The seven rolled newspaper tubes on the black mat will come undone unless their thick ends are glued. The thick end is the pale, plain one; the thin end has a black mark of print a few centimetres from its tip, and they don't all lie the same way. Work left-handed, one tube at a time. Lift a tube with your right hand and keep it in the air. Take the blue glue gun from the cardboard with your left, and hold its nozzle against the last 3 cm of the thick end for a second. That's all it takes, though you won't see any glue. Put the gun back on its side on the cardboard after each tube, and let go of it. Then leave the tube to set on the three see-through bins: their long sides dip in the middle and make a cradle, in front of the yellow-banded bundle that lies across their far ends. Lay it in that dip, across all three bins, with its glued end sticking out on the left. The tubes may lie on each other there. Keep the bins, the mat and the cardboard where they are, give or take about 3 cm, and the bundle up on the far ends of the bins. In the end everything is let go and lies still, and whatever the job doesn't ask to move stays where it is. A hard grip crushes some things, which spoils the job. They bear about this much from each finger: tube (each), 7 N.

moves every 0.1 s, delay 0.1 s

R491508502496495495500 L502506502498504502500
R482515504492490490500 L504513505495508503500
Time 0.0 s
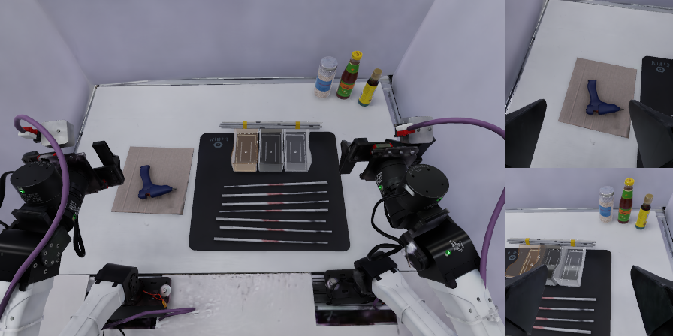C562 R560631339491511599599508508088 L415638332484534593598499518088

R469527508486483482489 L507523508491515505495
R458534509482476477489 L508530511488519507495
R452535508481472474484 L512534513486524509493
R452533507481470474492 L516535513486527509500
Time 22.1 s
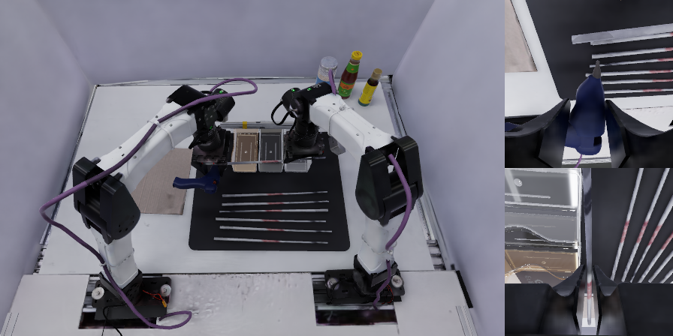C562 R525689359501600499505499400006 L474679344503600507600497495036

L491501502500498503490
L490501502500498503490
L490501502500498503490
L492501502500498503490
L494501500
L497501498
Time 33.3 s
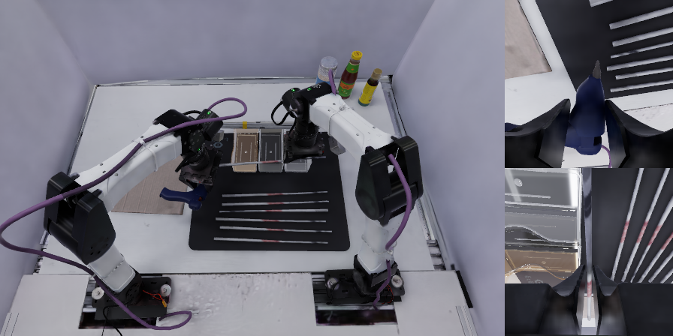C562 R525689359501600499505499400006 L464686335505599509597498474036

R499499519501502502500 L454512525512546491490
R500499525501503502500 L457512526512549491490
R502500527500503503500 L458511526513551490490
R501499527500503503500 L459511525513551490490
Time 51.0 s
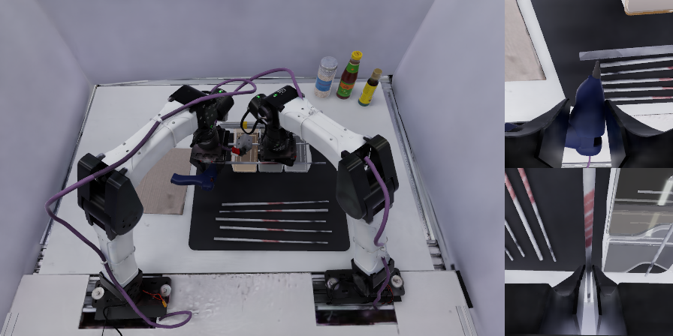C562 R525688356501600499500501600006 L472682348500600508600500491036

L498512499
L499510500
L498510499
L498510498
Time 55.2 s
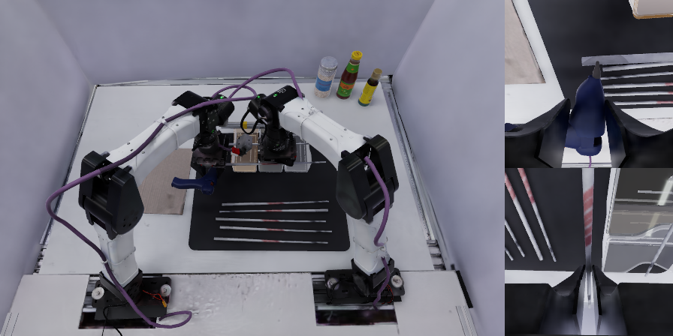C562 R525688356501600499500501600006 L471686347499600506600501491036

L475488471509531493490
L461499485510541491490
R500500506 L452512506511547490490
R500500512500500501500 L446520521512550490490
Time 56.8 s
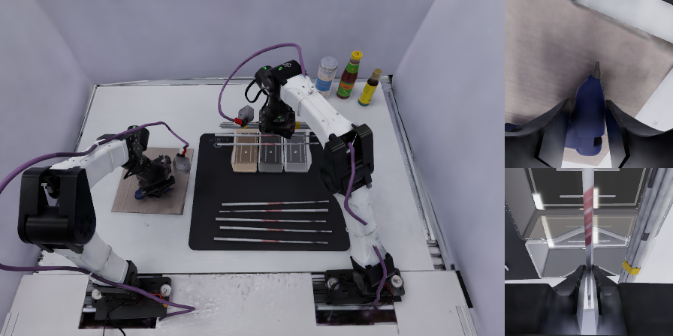C562 R525689380496600505502495600006 L428711346529595505532496405036

R499506499497499501500 L507505504503503496490
R499504500 L507503504502503496490
R499504500 L507502502502502496490
R499504500 L506501501501502497490
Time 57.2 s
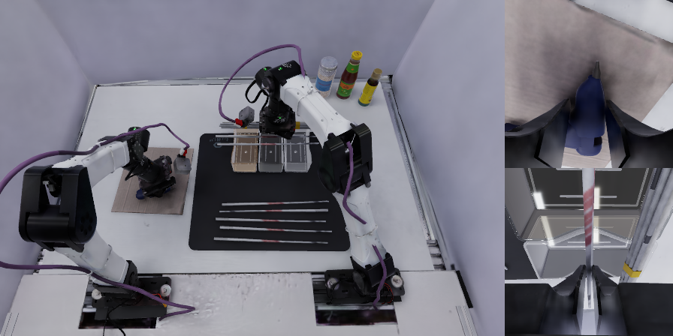C562 R525690380497600504501496600006 L428712347530595507531497405036

R499504500 L506501501502502497490
R499503500 L506500501501502497490
R499509500 L506500501501502497518
R500513500498499501500 L506500501501502497518
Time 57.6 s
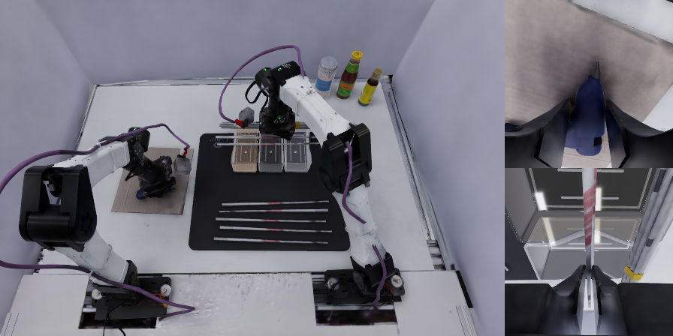C562 R525691380496600503501497600006 L428713347530595507531497405036

R500517500498499500500 L505500501501501497518
R500522499497499499500 L503501501
R499522501 L499488499
R498521502 L496476498
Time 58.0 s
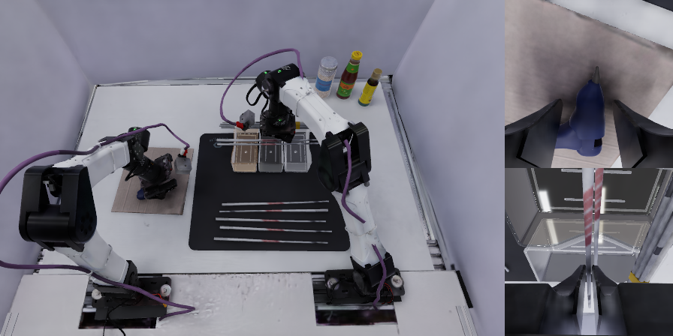C562 R526694379497600499500501600006 L429712347532594507530497405053

R498517502499500500500 L495470497
R498513503 L493465499
R498510502 L492464501
R498507502 L492466499
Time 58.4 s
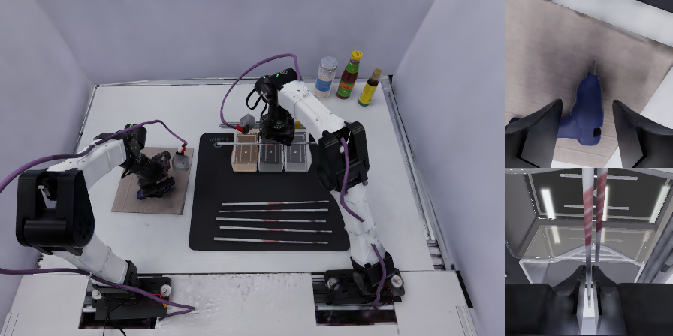C562 R526698379498600498500502600006 L429708347534594508529498404053

R499505502 L493474497
R499505501 L495481496
R499505501 L496486497
R499504501 L496487498
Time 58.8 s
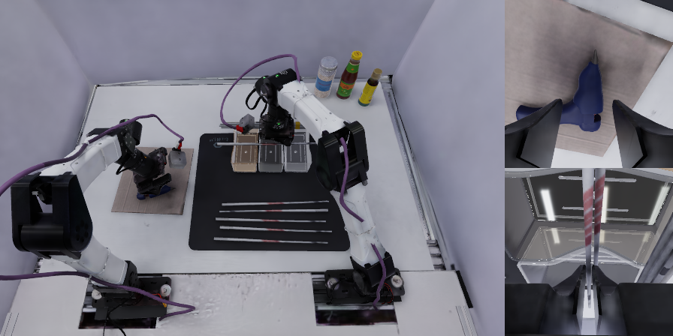C562 R526698380498600498500502600006 L428703347534594507529497404053

R500503501 L496487500
R500501500 L496487501
R500501500 L496488502
L496492501
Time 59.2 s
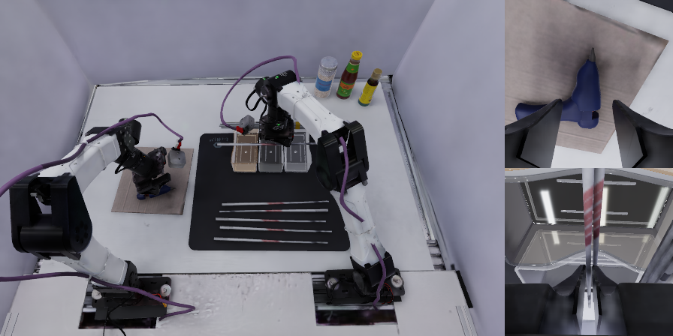C562 R525700380497600498500502600006 L428702347534594507529497404053

L497497499
L498501499
L498502500
L498502501
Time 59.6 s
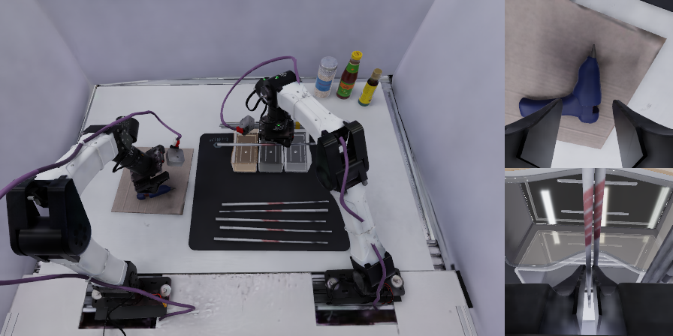C562 R525700380497600498500502600006 L428700347534594508529497404053

L498501501
L498501501
L499501501
hold
hold
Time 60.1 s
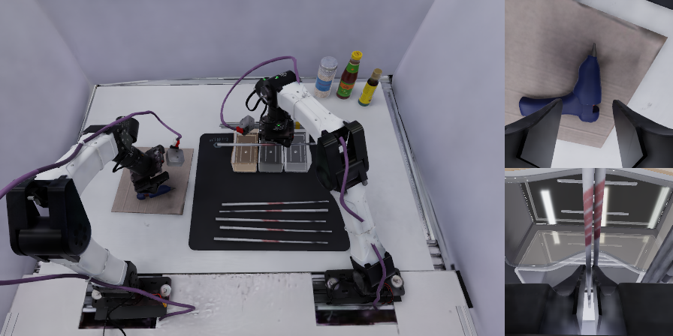C562 R525700380497600498500502600006 L427700347533594508529497404053

hold
hold
R500498501500500500513
R500499501500500500513
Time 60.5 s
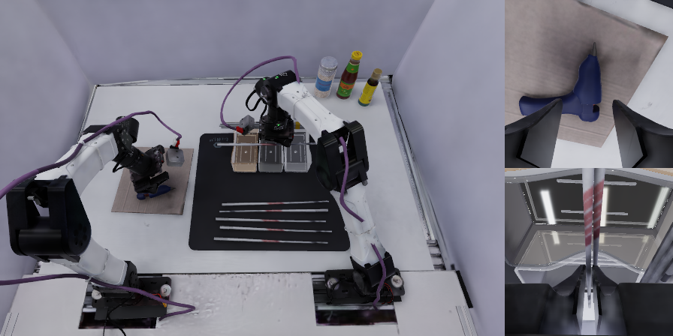C562 R525700380497600498500502600007 L427700347533594508529498404053

R500500500500500500511
R501502498
R501488491
R502473485
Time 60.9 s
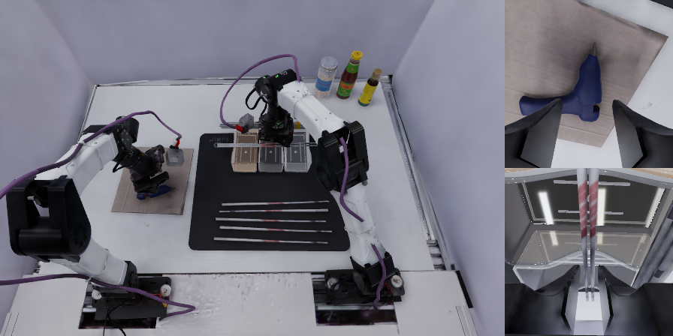C562 R525699381497600499500501600019 L427700347533594508529498404053

R506468463499499499500
R508465444
R510469427502499499500
R504474427506499501500
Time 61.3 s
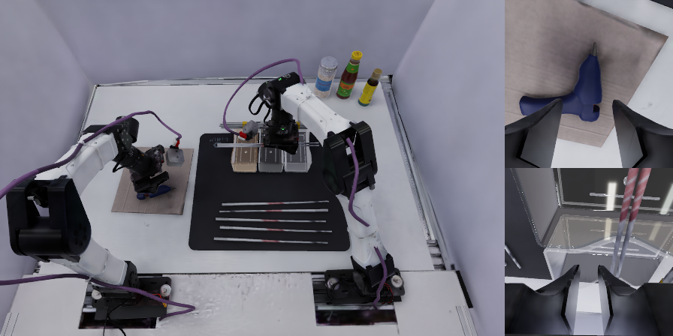C562 R530695369500600492500508600019 L427700347533594508529498404053

R499496434507499501500
R499516439506500500500
R498528452506502500500
R496531463507502500500
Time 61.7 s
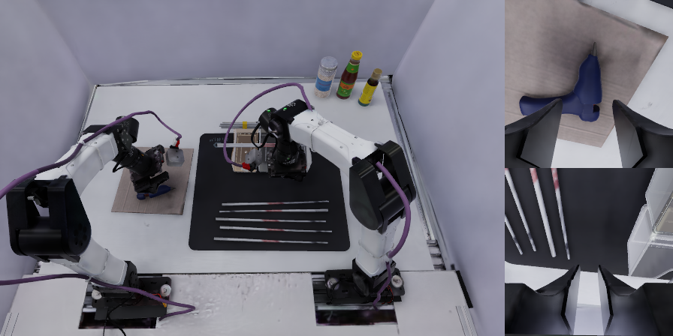C562 R532694345502600492495508600019 L427700347533594508529498404053

R494523478508503502500
R493516486508503502500
R494507496508503502500
R495501500507503502500
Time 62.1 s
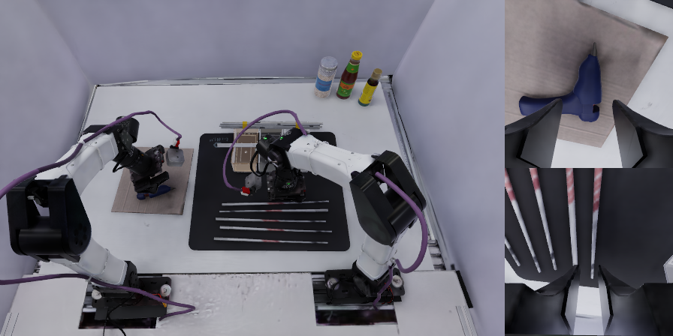C562 R531703335503600492495508600019 L427700347533594508530497404053

R497497502506502501500
R499496501505502501500
R500496500505502500500
R501496500505501500500
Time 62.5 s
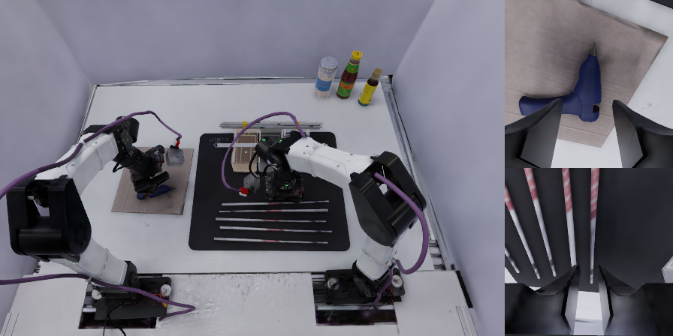C562 R530704335501600494496506600019 L427700347533594508530497404053

R501496500504501500500
R501498500
hold
hold
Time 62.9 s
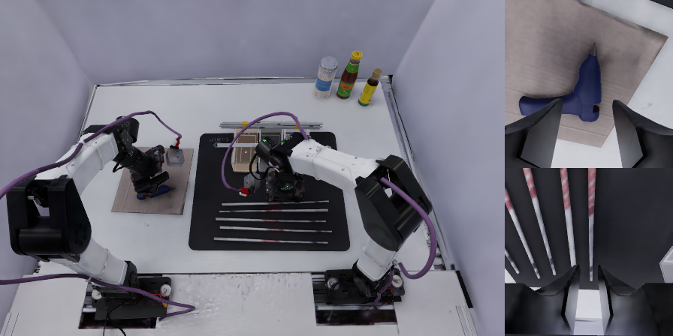C562 R530702335500600498497502600019 L427700347533594508530497404053

hold
hold
hold
R499511500 L502509501500499500500
R499521501 L505516502500498500500
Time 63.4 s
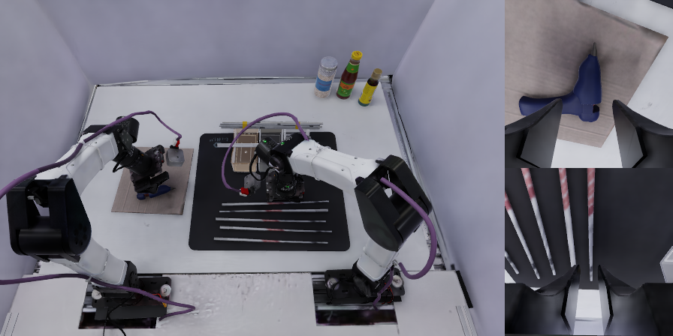C562 R530703335501600499498501600019 L427700347533594508530497405053

R499521501 L504516502
R498524502 L503520499500497500500
R498524503 L502520498499497500500
R498525502 L501521497499497500500
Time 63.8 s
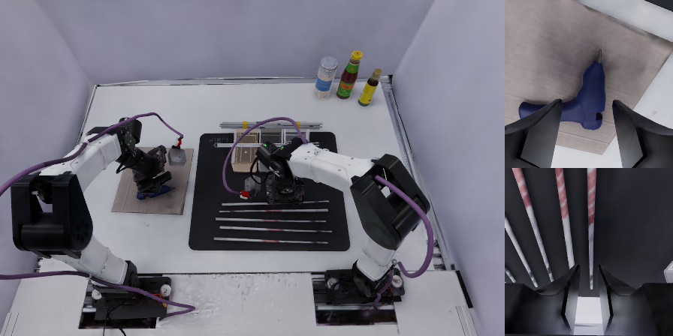C562 R530707335500600499498501600019 L428703348533594509532498405053

R499522501 L501518498
R499515502 L500516497
R499510501 L500514496
R499507501 L499515495
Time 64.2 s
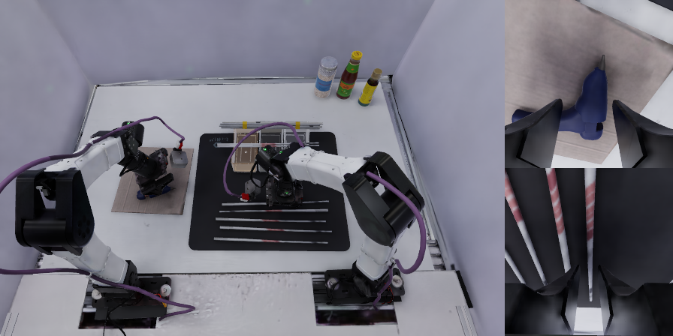C562 R530711336500600499498501600019 L428707348533594509534497406053

R500507500 L499516494
R501507499 L498516495
R501507499 L498514495
R501506499 L499511496
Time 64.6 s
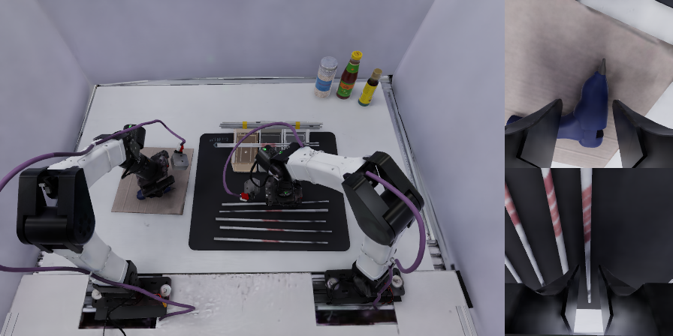C562 R530712336500600500498500600019 L428710348533594509534497406053

R501503499 L500508495
L500507495
L499506494
L499506493
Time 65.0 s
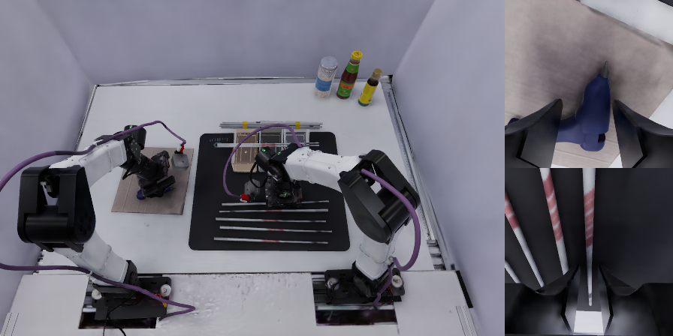C562 R530713335501600498498502600019 L428711348533594510534498406053

L500505494
L500503497
hold
hold
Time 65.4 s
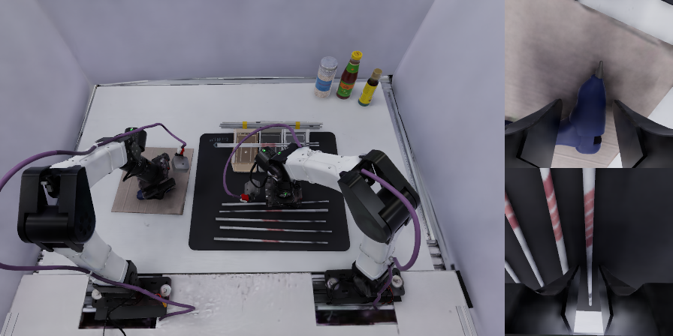C562 R530713335501600498498502600019 L428712347533594509534497406053

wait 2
R500499500500500500488
R500499500500500500488
R500499500500500500492
hold
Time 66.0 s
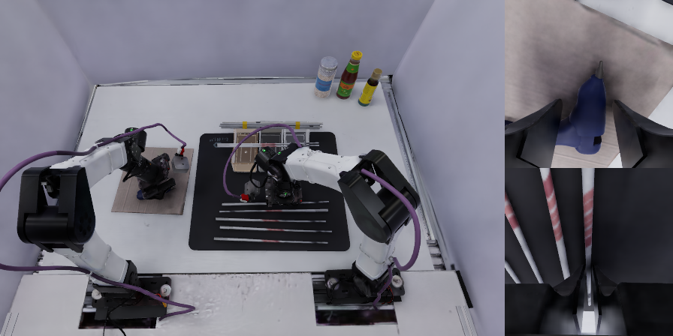C562 R530713335501600498498502600006 L428712347533594509534497406053

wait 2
R499485501
R499471502
R499450513 L500501499500500501460
R499433525 L500501499500500501460
R498431538501501501500 L500501497499500500460
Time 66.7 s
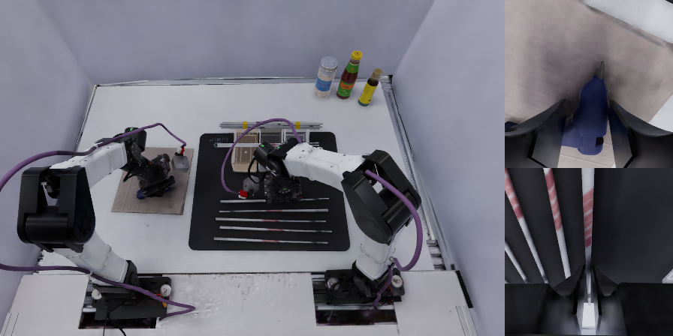C562 R529707338501600499497501600006 L428713348532594511534499406039

R502438544499502499500 L499500495498499500464
R502464538495502496500 L499486495498499500464
R500489529492501494500 L500471496498500500464
R504504511492500494500 L509453495497491501490
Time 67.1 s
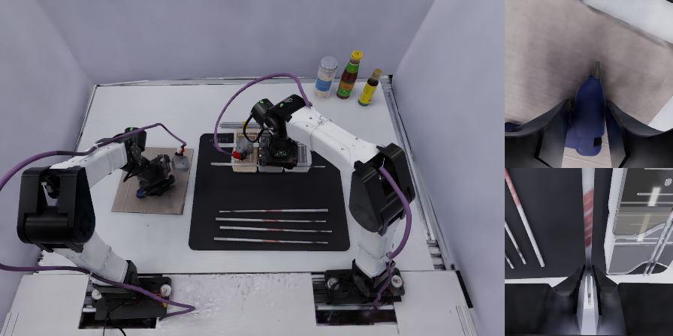C562 R524687355496600505501495600006 L428712348532594510534498406036

R506504500493499495500 L518437498497483502490
R508498497496499497500 L534432501499471504490
R506496499 L545437497497463505490
R505497501 L550448490494456506490
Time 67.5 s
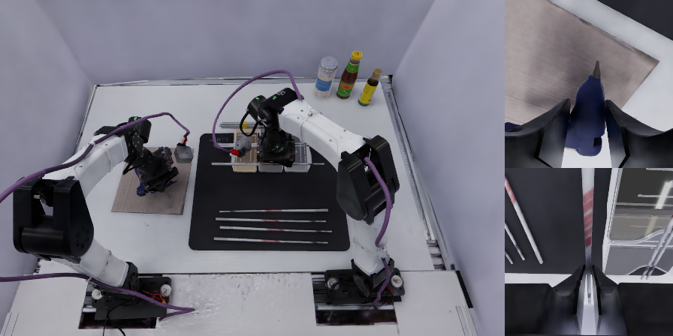C562 R524689356500600499500501600006 L434699346529595510545496411036

R504498502 L550455489493452506490
R503498502 L550456490494449507490
R502500501 L550457492494447507490
L552460494493447507490
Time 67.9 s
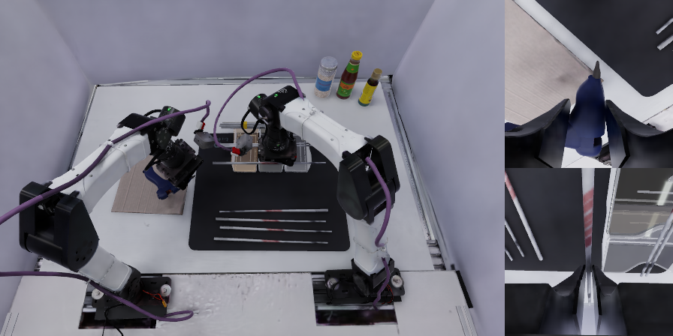C562 R525688356500600499500501600006 L452687342518598511574494432036

R500502500 L552463494493447508490
L539475505494452507490
L526486514495457507490
L509495519497468505490
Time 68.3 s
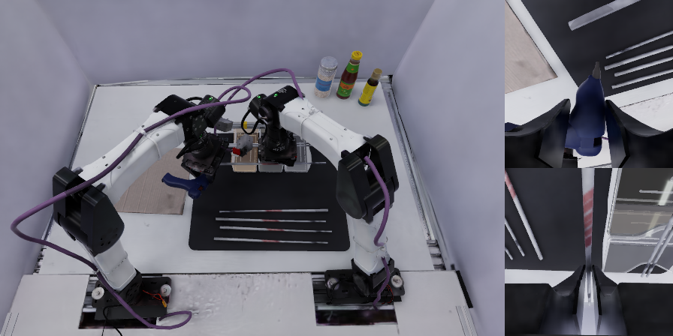C562 R525688356501600498500502600006 L470679341507599509594496468036

L499499522499477504490
L495496518501486502490
L495492516503491501490
L497490513504495500490
